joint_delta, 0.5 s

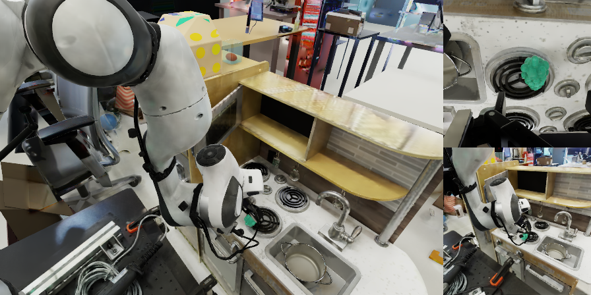R joints 9 45 -15 -126 -40 199 35, 594 24 113, 40 5 -91, -13 99 -1, 88. Camera 228 -339 761, 47 64 -61, 80 -59 0

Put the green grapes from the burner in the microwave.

R490504508501502505493499
